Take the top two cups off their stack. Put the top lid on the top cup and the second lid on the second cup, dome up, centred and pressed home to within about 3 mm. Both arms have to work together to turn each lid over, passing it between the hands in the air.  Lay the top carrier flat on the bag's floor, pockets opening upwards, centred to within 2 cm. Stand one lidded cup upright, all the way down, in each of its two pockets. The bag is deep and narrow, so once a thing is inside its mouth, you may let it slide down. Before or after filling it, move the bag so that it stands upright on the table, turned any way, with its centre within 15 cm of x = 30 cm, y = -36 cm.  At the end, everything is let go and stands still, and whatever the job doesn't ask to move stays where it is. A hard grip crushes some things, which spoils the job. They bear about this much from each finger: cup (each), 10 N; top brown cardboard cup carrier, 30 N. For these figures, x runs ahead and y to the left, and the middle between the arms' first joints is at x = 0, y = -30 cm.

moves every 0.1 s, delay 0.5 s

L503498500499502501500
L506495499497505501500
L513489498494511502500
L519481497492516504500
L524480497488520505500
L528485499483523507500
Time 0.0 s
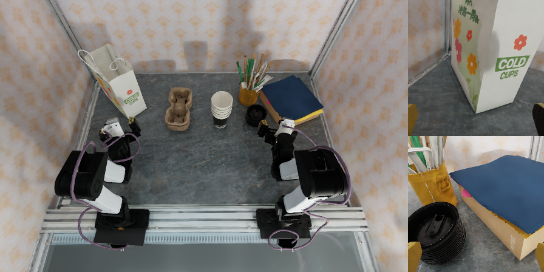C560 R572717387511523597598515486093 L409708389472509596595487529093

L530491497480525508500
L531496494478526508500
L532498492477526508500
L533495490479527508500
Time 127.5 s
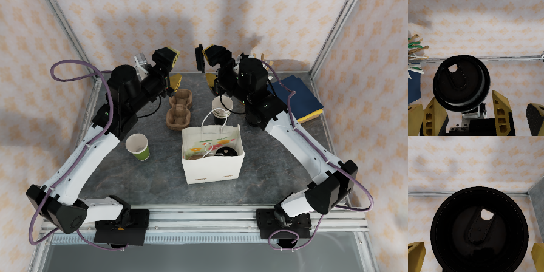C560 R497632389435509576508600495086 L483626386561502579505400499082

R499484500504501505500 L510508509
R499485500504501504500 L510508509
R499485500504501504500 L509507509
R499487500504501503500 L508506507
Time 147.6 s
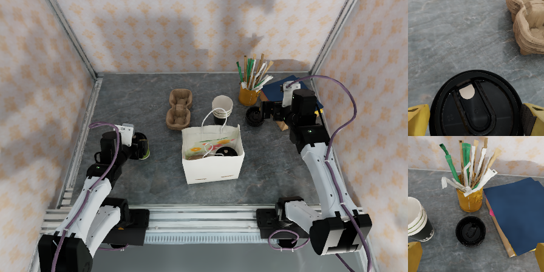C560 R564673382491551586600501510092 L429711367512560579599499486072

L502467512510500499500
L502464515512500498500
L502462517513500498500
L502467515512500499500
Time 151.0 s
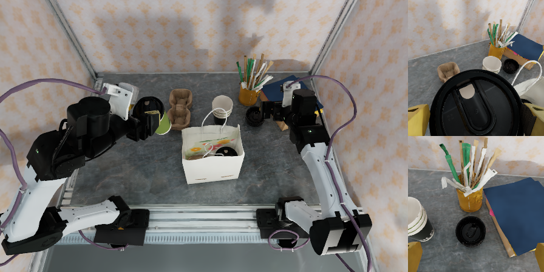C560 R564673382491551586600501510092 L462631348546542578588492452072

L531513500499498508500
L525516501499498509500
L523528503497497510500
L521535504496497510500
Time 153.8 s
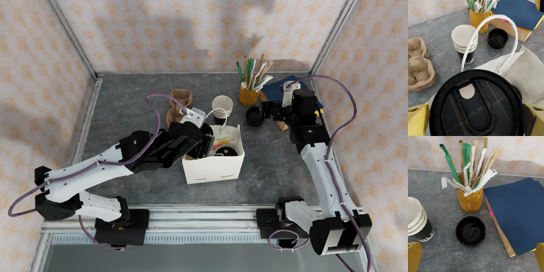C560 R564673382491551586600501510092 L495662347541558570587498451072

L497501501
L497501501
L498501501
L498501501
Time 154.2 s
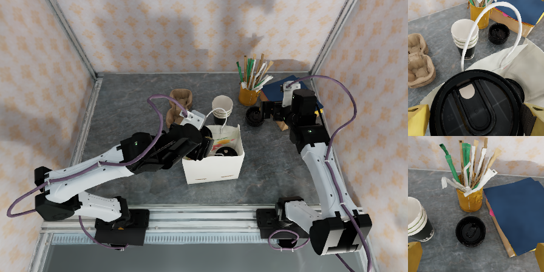C560 R564673382491551586600501510092 L494665346540560569587499451072

L498501501
L498501501
L498501500
hold
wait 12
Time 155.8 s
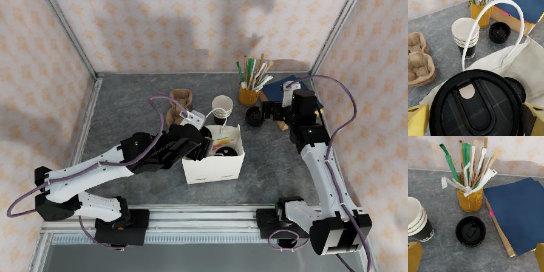C560 R564673382491551586600501510092 L493665346540561569587499451072

L500502500
L500504500
L501509500
L502511500
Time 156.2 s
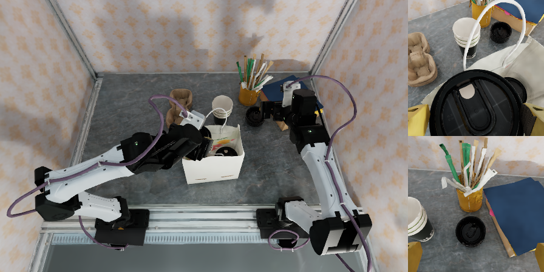C560 R564673382491551586600501510092 L493665347539561569587500451072

L504508501
L507503502501500496500
L509498503502501494500
L509498502502501494500
L509499502502501494500
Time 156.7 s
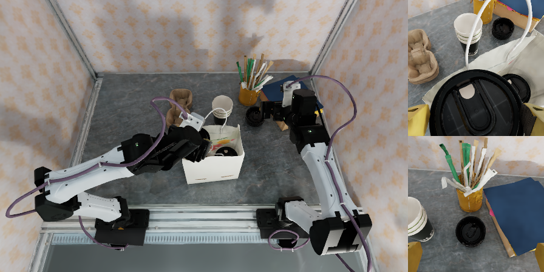C560 R564673382491551586600501510092 L492668346537563569587502451072

L510499503502501494500
L510499503502501494500
L510496503502501494500
L510493503502500494500
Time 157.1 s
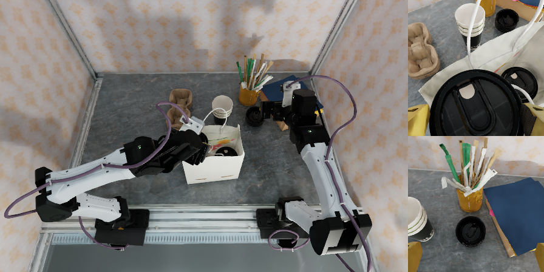C560 R564673382491551586600501510092 L491673346536564568587503451072

L510491502502501494500
L509491502501501495500
L509492502501500495500
L509492502501501495500
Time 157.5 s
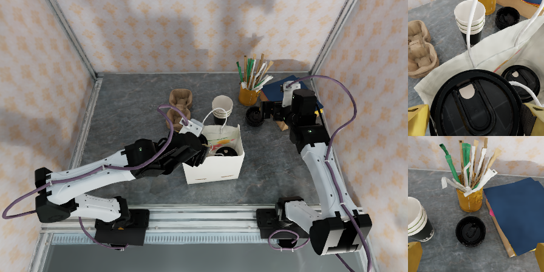C560 R564673382491551586600501510092 L490675346536564568587503451072

L508492502501501495500
L507493502501501496500
L505496501
L503497500
L501499500
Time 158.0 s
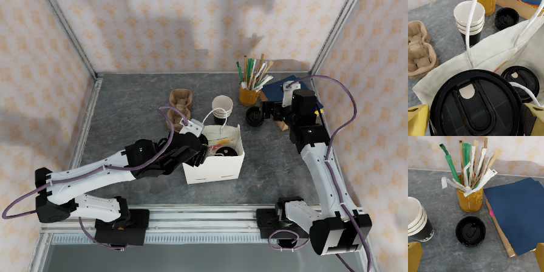C560 R564673382491551586600501510092 L491675346537563568587502451072

hold
hold
L500500499500500500514
L500500499499500500510
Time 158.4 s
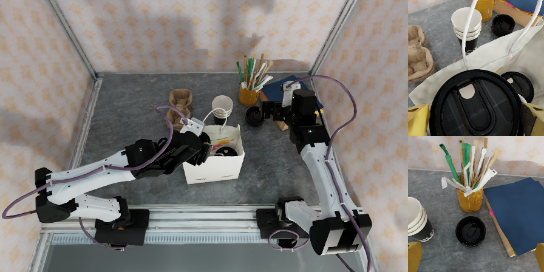C560 R564673382491551586600501510092 L493674346539561569587500451072

L500500499499500500505
hold
hold
hold
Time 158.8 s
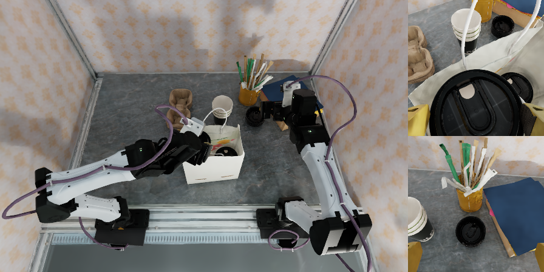C560 R564673382491551586600501510092 L493673347539561569587500451074

hold
L498495499
L496490498
L488481496
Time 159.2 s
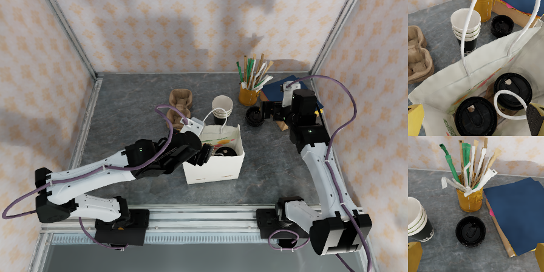C560 R564673382491551586600501510092 L493673346539561569587499451082

L479476495499500503500
L467479496499500504500
L457481498499500505500
L456488498499500506500
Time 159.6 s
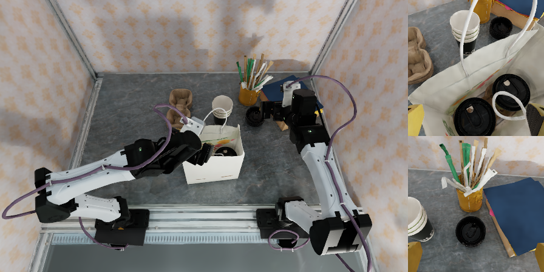C560 R564673382491551586600501510092 L493672346541560569587498451082

L457491499498501506500
L457495499498502507500
L457497500498503507500
L470500496498504506500
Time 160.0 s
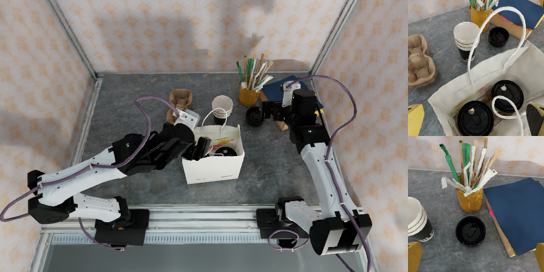C560 R564673382491551586600501510092 L489662346542558570587496451082

L475500495498505506500
L480502496497505506500
L478502498497504506500
L481501496498504504500
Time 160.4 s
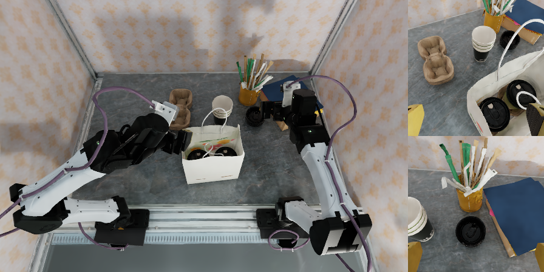C560 R564673382491551586600501510092 L475656348540557572589496454082

L484501494498505504500
L488503494498505504500
L491503495498504503500
L493504495498504503500
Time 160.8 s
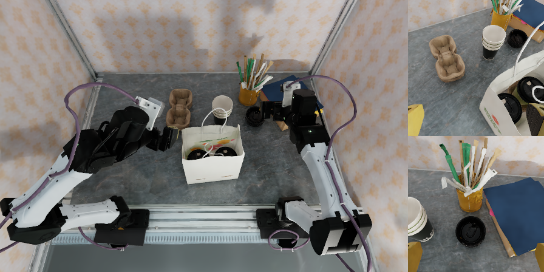C560 R564673382491551586600501510092 L467653349539558571589497454082

L492503496498503503500
L491502496498503503500
L492502496498503503500
L495503495498503502500
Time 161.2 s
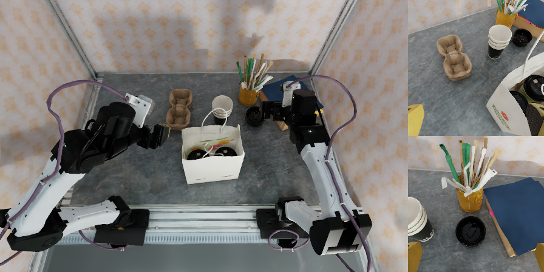C560 R564673382491551586600501510092 L461651350539558571589498454082

L498505495498503502500
L499505495498503502500
L499505495498502502500
L498505496498502502500
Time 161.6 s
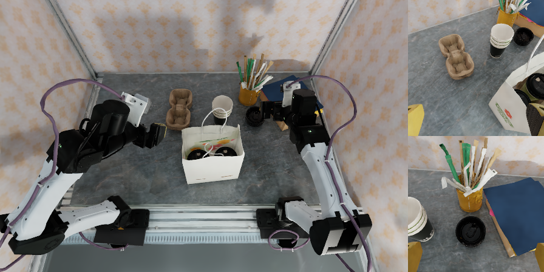C560 R564673382491551586600501510092 L459651350538559571589498454082

L498505496499502502500
L499504497
L499504498
L500504499
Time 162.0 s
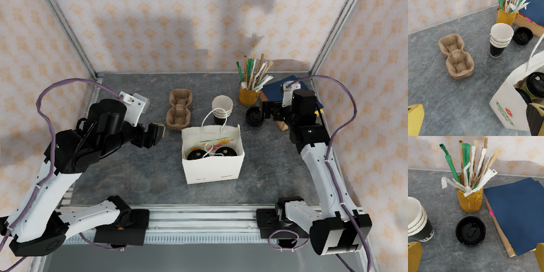C560 R564673382491551586600501510092 L458650350539559571588498453082

L501505500
L501504500
L501504501
L501504501
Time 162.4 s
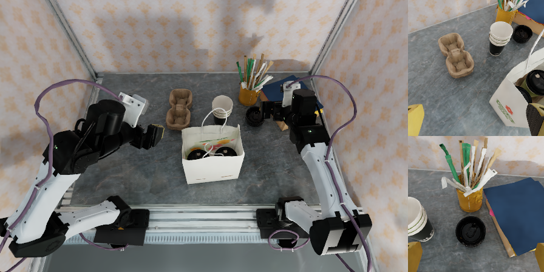C560 R564673382491551586600501510092 L458651349540559570587499451082

L501504501
L501503501
L501502501
hold
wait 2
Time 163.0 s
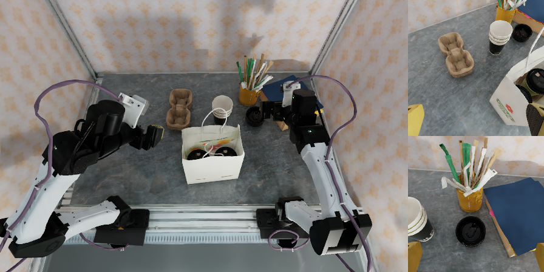C560 R564673382491551586600501510092 L458651349540560570587499451082

hold
hold
hold
hold
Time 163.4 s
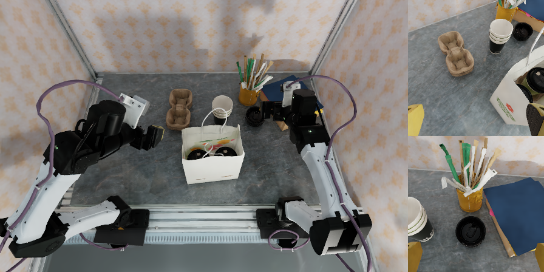C560 R564673382491551586600501510092 L458652349539560569587499451082

hold
hold
hold
hold
